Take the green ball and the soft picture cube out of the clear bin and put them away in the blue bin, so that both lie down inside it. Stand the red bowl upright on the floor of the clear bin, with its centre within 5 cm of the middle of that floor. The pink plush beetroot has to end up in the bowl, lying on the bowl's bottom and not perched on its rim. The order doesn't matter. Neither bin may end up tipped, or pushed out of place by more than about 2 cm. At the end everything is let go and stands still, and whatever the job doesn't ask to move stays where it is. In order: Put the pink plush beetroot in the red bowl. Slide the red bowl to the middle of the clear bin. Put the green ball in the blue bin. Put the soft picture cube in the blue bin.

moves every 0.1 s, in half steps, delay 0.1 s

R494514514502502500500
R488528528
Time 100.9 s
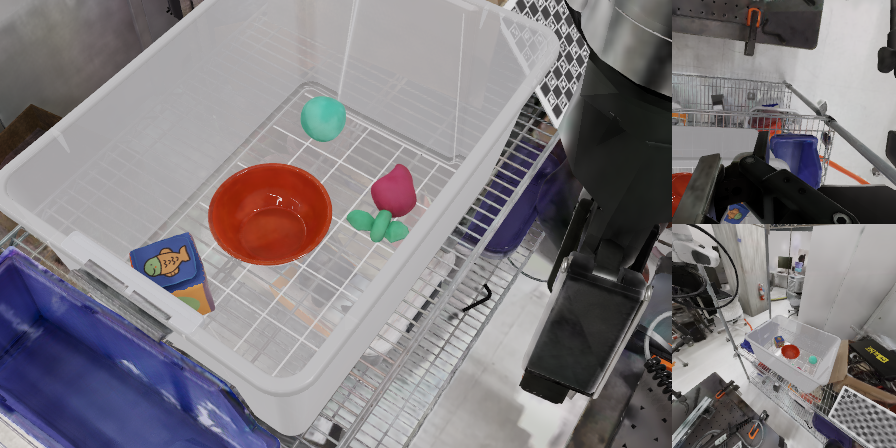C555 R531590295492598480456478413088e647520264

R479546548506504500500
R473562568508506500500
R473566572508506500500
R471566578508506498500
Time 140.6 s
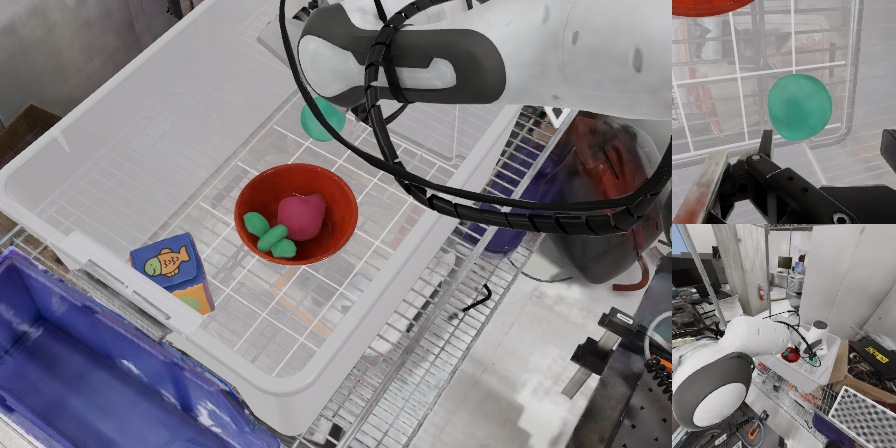C555 R496685435479595525423469556083e578590329

R496498502
R498498502
hold
hold
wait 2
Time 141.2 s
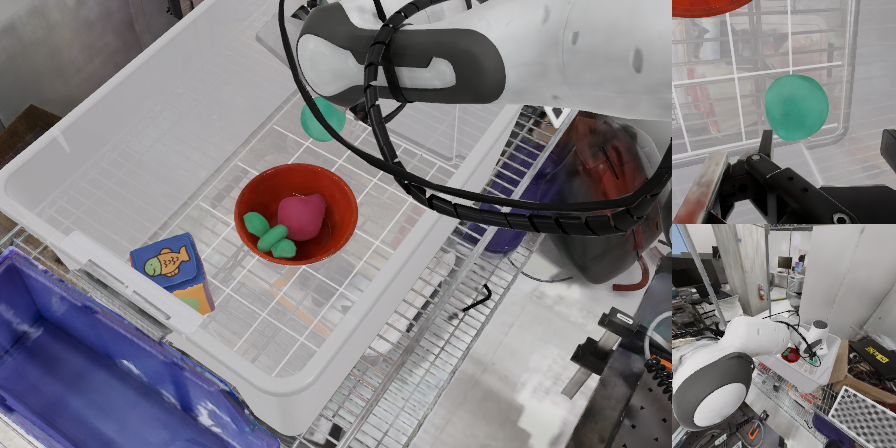C555 R496685435479595525423468556083e578591329

hold
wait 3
R500514498
R500528500
R500548500
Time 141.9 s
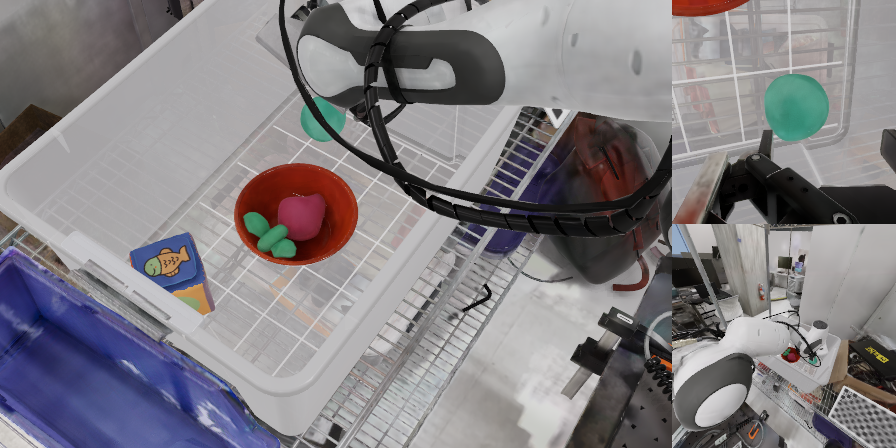C555 R496686435479595525423468556083e578592329

R500558502
R498548502
R494544504
R492536504
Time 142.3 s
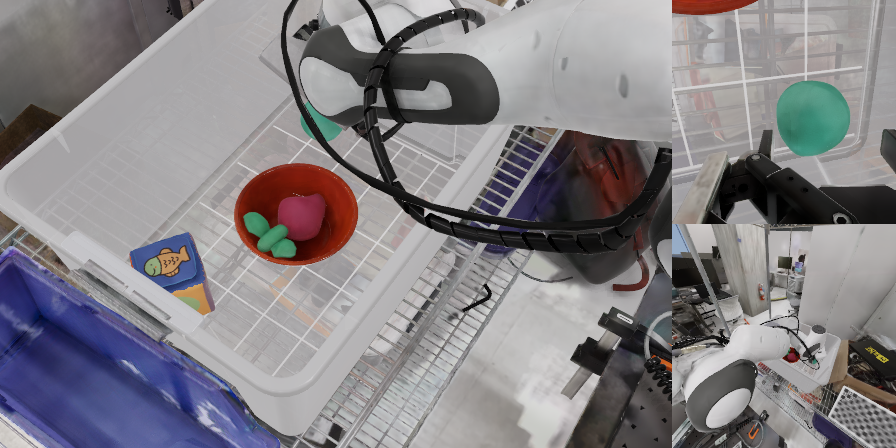C555 R497693435480595524423470556083e578597330

R492532504
R492528504
R492518504
R494516504
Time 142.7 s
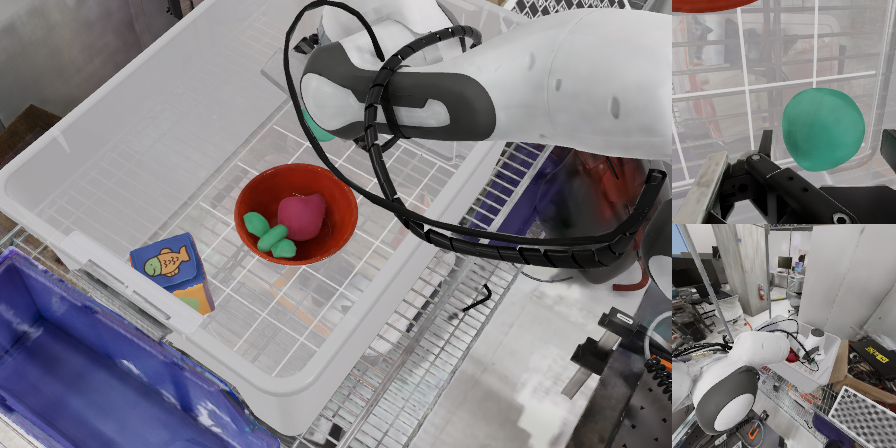C555 R496698435480595524422470555083e579602330

R494514502
R494516502
R496518500
R496514500
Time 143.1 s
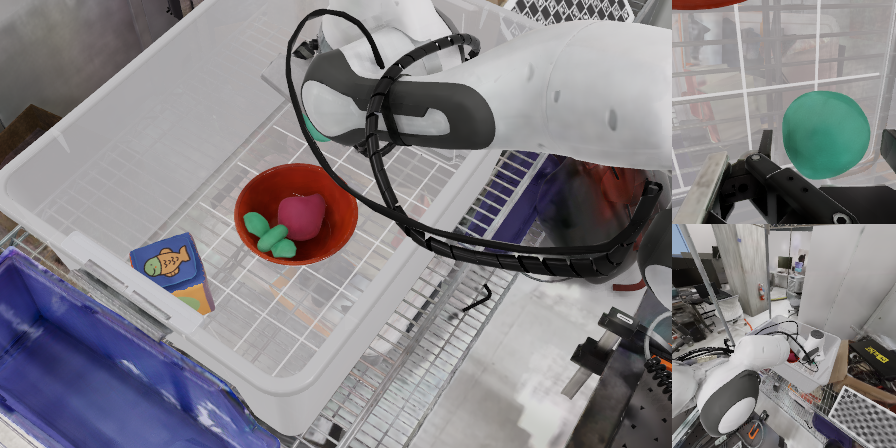C555 R496701436479595525422469555083e580606331

R496512498
R496508498
R498504498500504502460
R498502498498504500460
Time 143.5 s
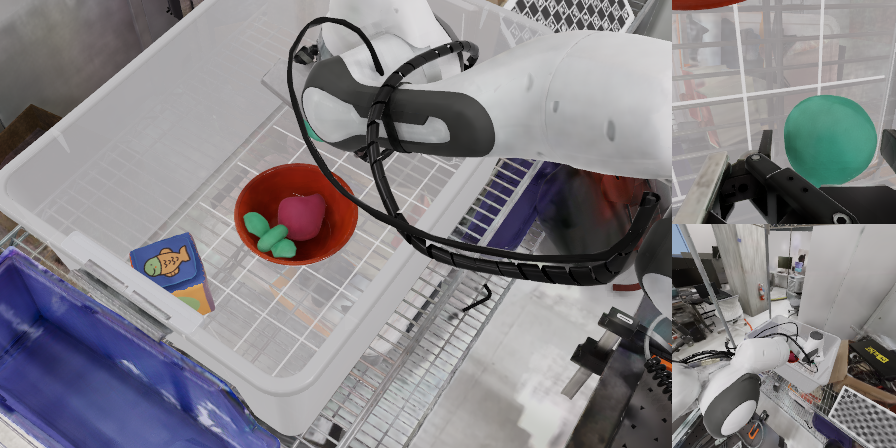C555 R496703436479595525422468555079e580609331

R498500498498504500460
R498500498498504500460
R500500498500504500460
R500502498500502500460
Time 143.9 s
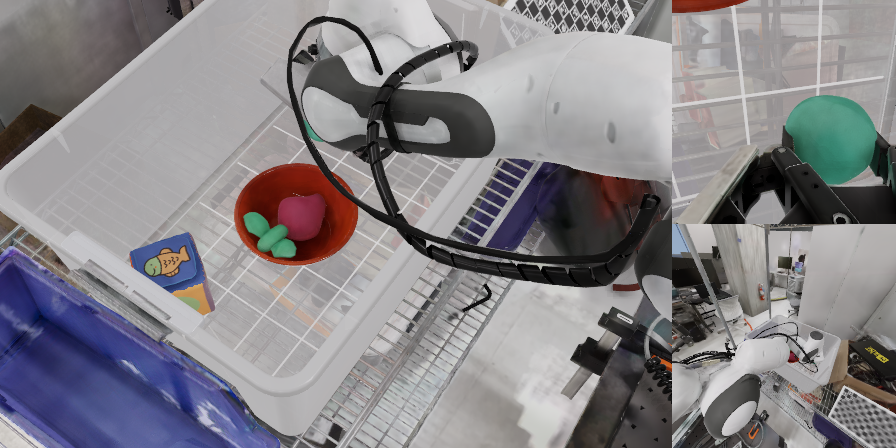C555 R495702436479595525423468555055e580609331

R500502498500502500460
R502502498500502500460
R502500500
hold
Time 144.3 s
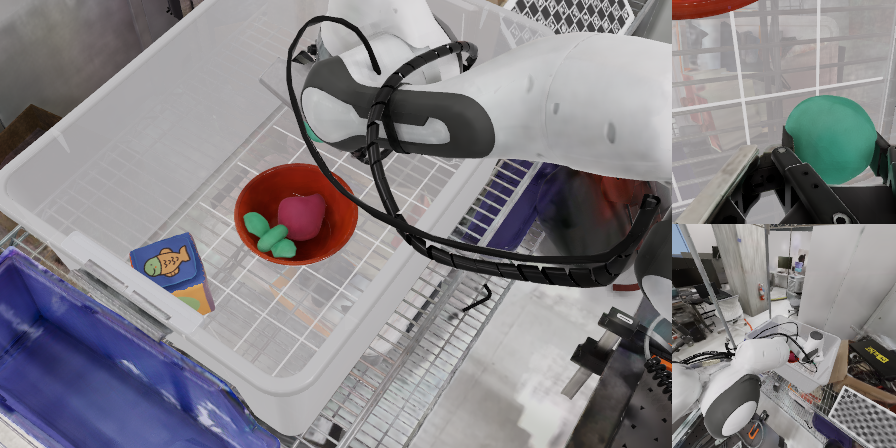C555 R495703436479595524424468556055e580609331

hold
hold
hold
hold
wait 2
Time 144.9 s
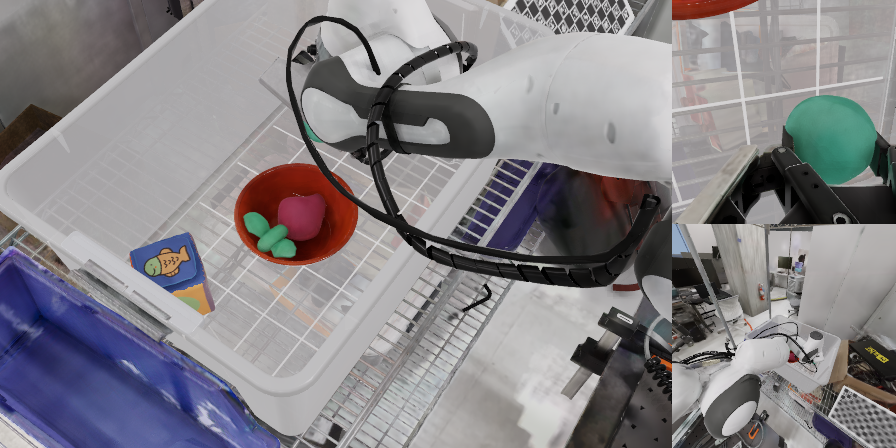C555 R495703436479595525424468556055e580609331

R502480500
R500458500
R498418494498500498490
R494384484496498496490
R488358464494500492490
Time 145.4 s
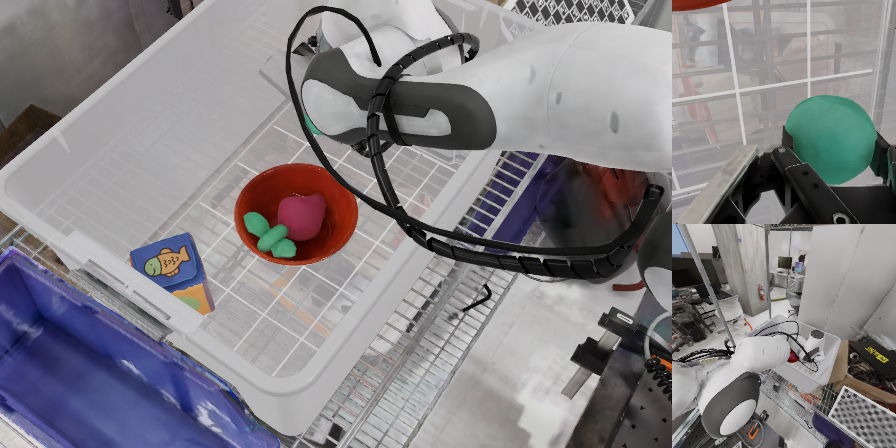C555 R494696437478594526424467556055e579603330

R485348444490500488490
R481352422488502488490
R479362410490504488490
R475380396492506488490
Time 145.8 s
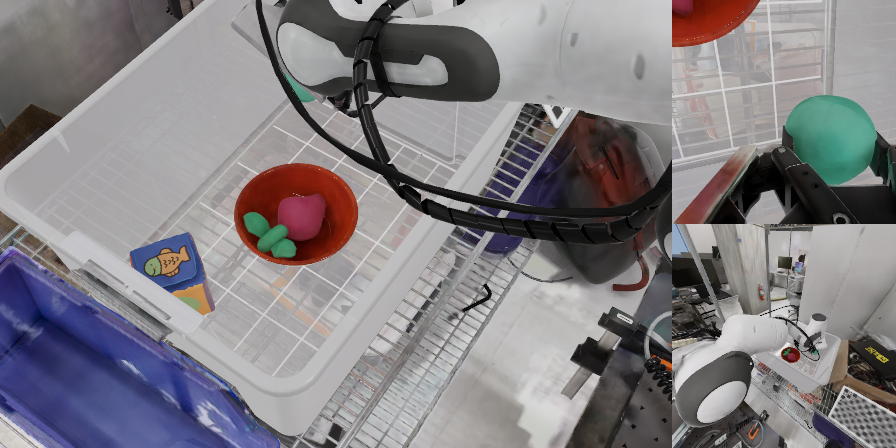C555 R489676432480595524423469556055e577590327

R473396386492506490490
R475418390494506492490
R479434398496506494490
R485444408496506494490
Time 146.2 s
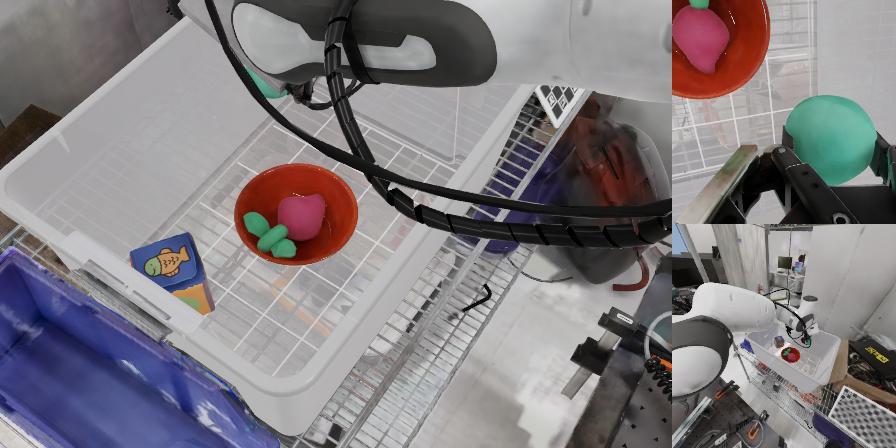C555 R480661417482596522424472558055e574576319

R499460436498506494490
R497458440498506496490
R493456440498506496490
R483448430498506496490
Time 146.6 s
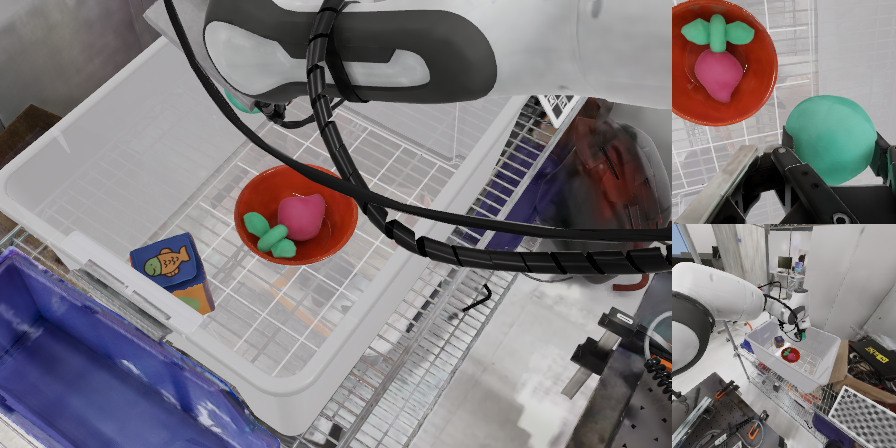C555 R476655405483596522425473560055e572568311

R489456444498506496490
R485452440498506496490
R483450438498506498490
R479446430500506498490
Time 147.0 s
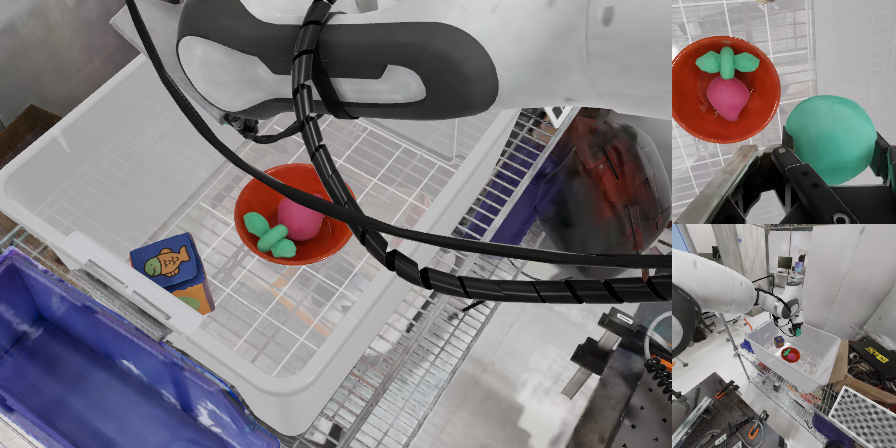C555 R471650396483596522426473562055e571565307

R487456444
R485454440
R483454438498506496490
R479450430498506498490
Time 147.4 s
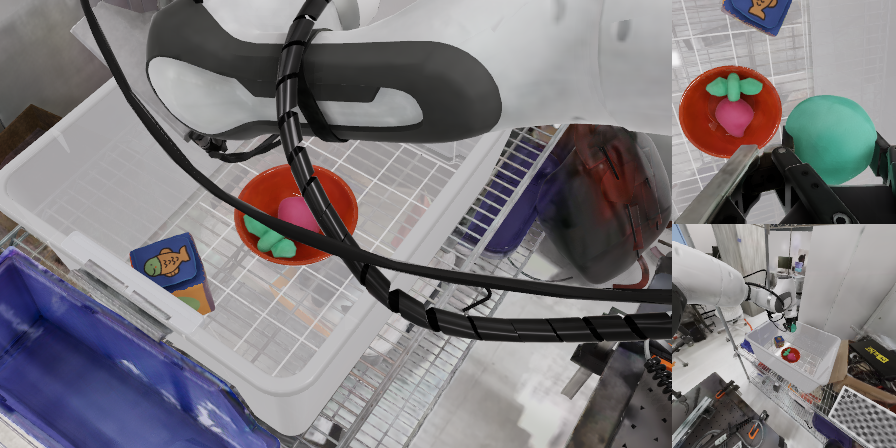C555 R466646388483596522427473562055e571562302

R485458446
R481458442
R479460438498504498490
R473458428498506498490
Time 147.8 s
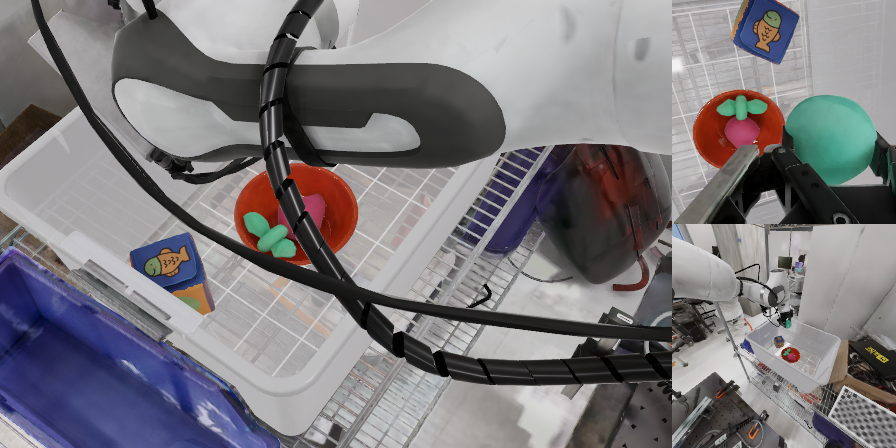C555 R461641379483596522428473563055e570560298

R481464444
R475464440498504498490
R471464438
R465462430496504498490
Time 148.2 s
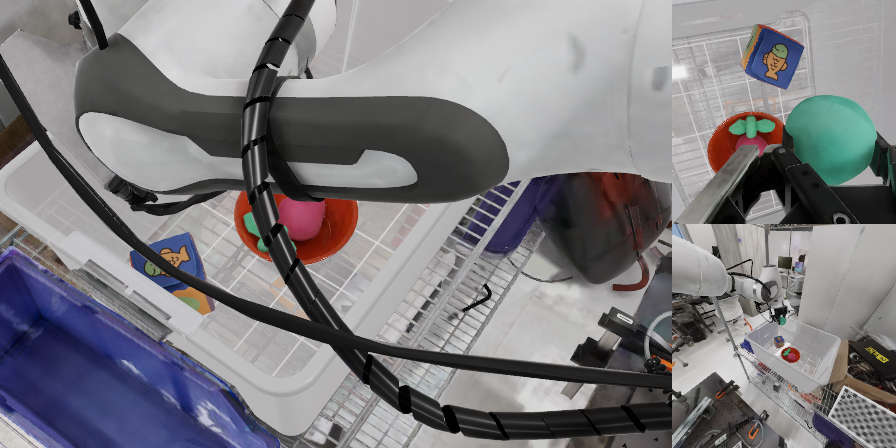C555 R456638367483596520429473565055e570558294

R471466446
R465468444
R461470440496504500490
R455472430
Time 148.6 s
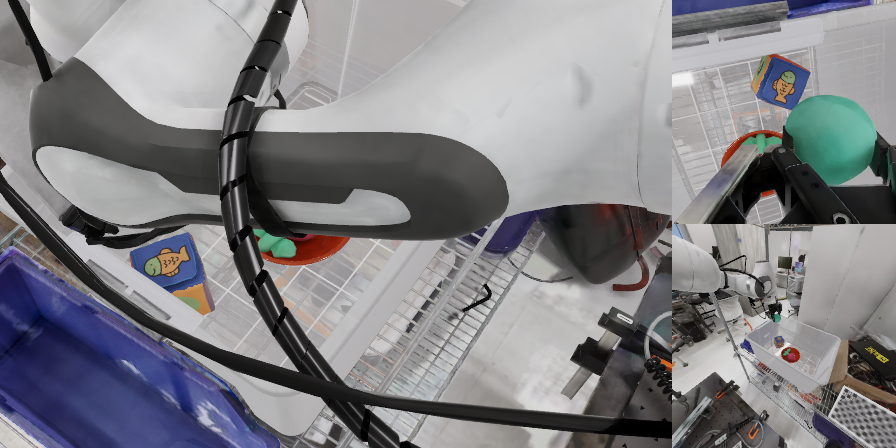C555 R452635358483597519429475566055e569558291

R461478444
R455484440496502500490
R451488439496502500490
R443490431494502502490
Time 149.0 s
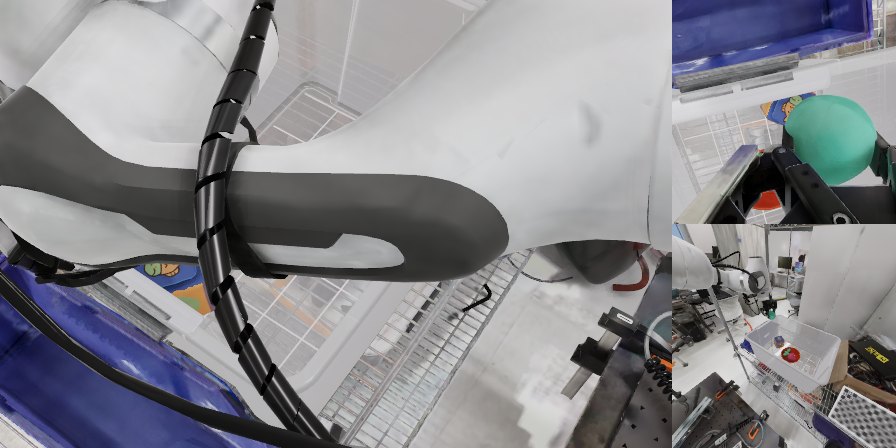C555 R447632349483597517430476567055e568559288

R451492447
R449496441496500502490
R447500435494502502490
R441502423492502502490
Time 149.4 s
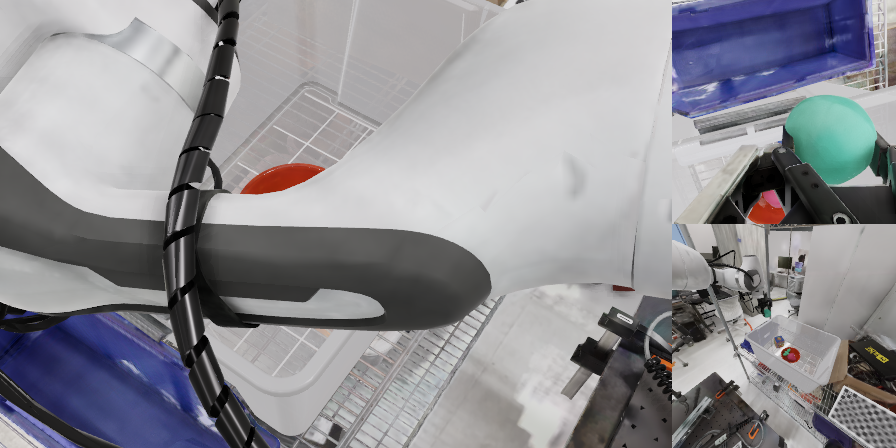C555 R441632339482597515431477568055e565563287

R451502439494500502490
R453522443496502502490
R455540446498504502490
R455556442498506502490
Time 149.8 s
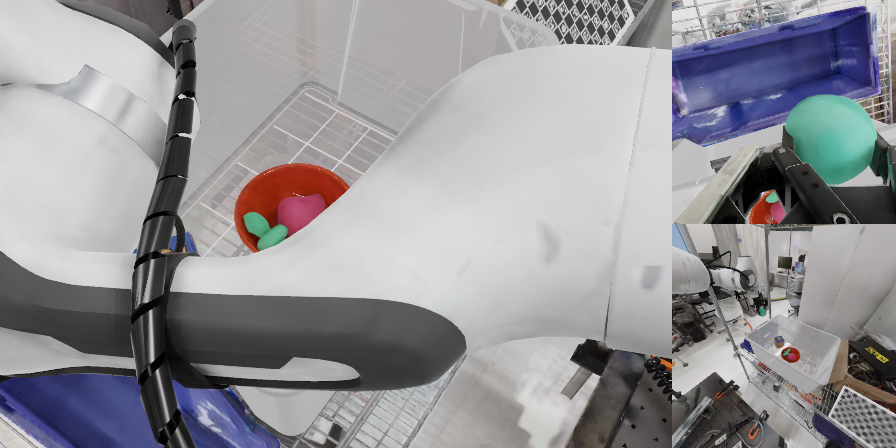C555 R436634331482597514431477569055e563567285

R462568456502506502490
R470568472504506504490
R476560490506504504490
R482550502508504504490
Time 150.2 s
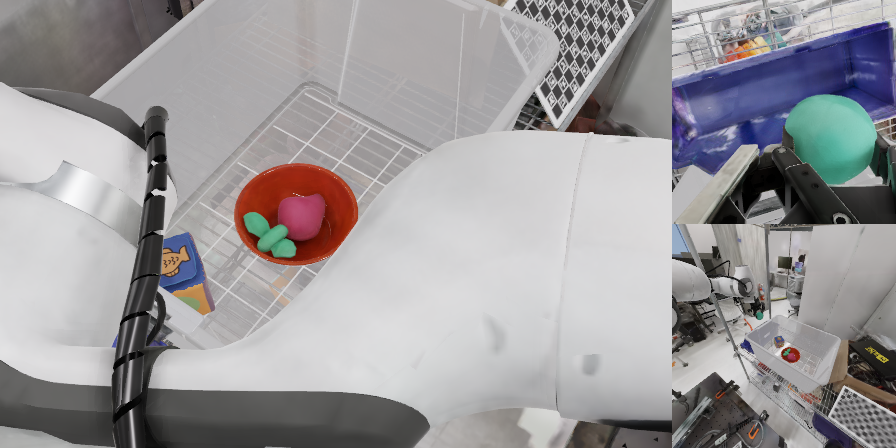C555 R433645324483598514433478571055e560572283

R488536508508504504490
R490526508508504504490
R492520506508502504490
R494516506508502502490
